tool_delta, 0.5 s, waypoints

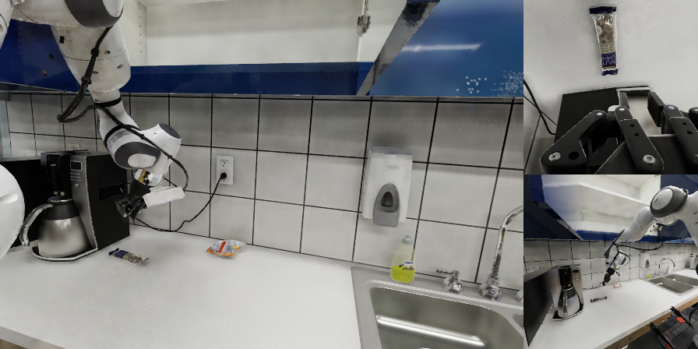R -423 302 809, -48 85 23, -43 0 -90, 28. Camera 483, 1 17 99, 100 -5 0

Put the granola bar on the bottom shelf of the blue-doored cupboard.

R543467568497493495560
